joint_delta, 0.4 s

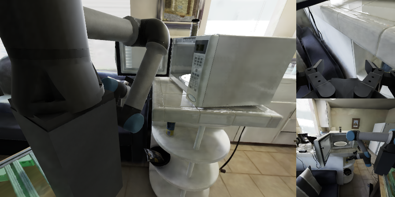R joints -185 2 125 -277 -89 10, 463 102 538, 86 -5 -50, -15 -98 -15, 82. Camera -123 -258 857, 80 42 -43, 48 -88 4

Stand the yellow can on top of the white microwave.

R317693327412755368501
